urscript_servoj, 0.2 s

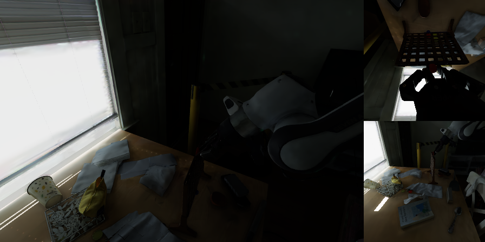R joints 3 -4 21 -146 14 179 -12, 547 222 264, 54 24 -80, -40 92 0, 31. Camera 292 589 668, 58 -61 -54, -72 -70 2
servoj([0.0507, -0.0711, 0.3714, -2.5537, 0.2475, 3.1260, -0.2136])
rq_move(166)

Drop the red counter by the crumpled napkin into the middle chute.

servoj([0.0446, -0.0601, 0.3726, -2.5437, 0.2365, 3.1179, -0.2089])
rq_move(255)
